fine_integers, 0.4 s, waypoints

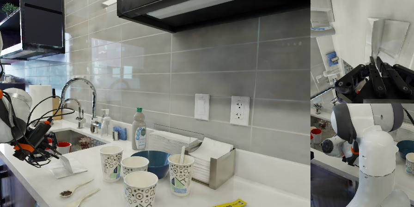R 440 383 63, 76 8 -65, -65 3 -76, 9. Camera 121 -454 365, 73 68 -10, 68 -73 2
44002,38271,6329,-16871,16787,-6972,851

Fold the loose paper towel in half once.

38819,38289,4646,-16466,16885,-6888,3
